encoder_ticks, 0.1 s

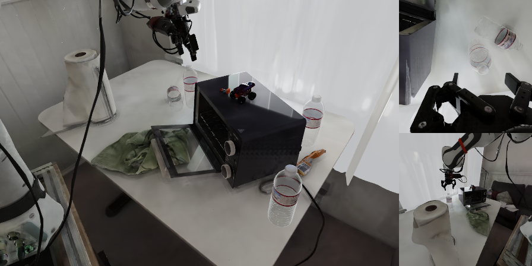R joints 16 30 9 -92 -12 130 30, 671 266 236, 15 -2 -99, -1 100 -2, 86. Camera 155 -573 634, 42 66 -62, 81 -58 -6
2226,2389,2146,1002,1909,3523,2389,86

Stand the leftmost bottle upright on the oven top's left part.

2220,2419,2153,1043,1919,3511,2368,86
